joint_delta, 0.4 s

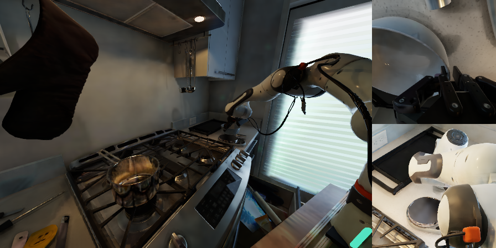R joints -25 60 11 -71 7 156 -46, 820 -239 50, 46 2 -89, -28 95 -12, 20. Camera -5 549 426, 87 -41 -29, -43 -90 0

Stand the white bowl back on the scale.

R502499497507497496511480
